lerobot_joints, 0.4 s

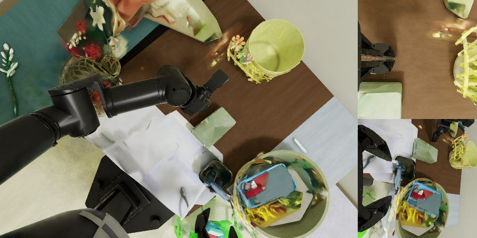R joints 37 -9 -2 -160 -5 82 8, 266 -210 197, 56 14 -82, 20 -98 -3, 92. L joints -36 17 -39 -61 75 50 44, 518 142 29, 33 -1 -94, 4 -100 2, 2. Camera 341 99 840, 4 5 -100, 77 -64 0
{"right_j1.pos": 37.1, "right_j2.pos": -9.3, "right_j3.pos": -2.1, "right_j4.pos": -160.1, "right_j5.pos": -5.4, "right_j6.pos": 81.8, "right_j7.pos": 7.8, "right_grip.pos": 100, "left_j1.pos": -36.1, "left_j2.pos": 16.5, "left_j3.pos": -38.7, "left_j4.pos": -61.5, "left_j5.pos": 74.9, "left_j6.pos": 50.4, "left_j7.pos": 44.4, "left_grip.pos": 2}

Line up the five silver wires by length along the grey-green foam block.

{"right_j1.pos": 37.1, "right_j2.pos": -9.3, "right_j3.pos": -2.1, "right_j4.pos": -160.1, "right_j5.pos": -5.4, "right_j6.pos": 81.8, "right_j7.pos": 7.8, "right_grip.pos": 100, "left_j1.pos": -46.1, "left_j2.pos": 24.9, "left_j3.pos": -58.1, "left_j4.pos": -64.3, "left_j5.pos": 59.2, "left_j6.pos": 57.2, "left_j7.pos": 11.0, "left_grip.pos": 0}
